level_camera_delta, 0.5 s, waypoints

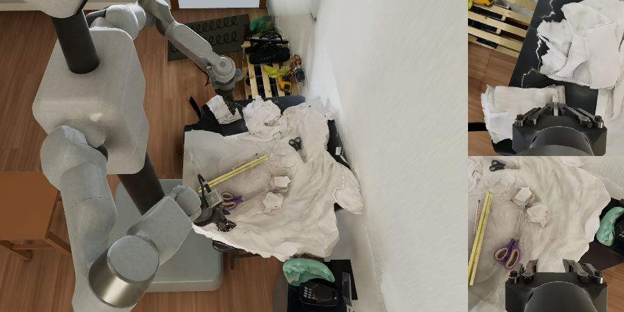R -7 1083 419, 41 88 23, 48 0 -88, 46. L -3 1201 965, 16 98 7, 42 0 -91, 9. Camera 1239, 0 85 53, 100 0 0

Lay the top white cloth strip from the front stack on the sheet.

R500500500500500500501 L467417436500517500491
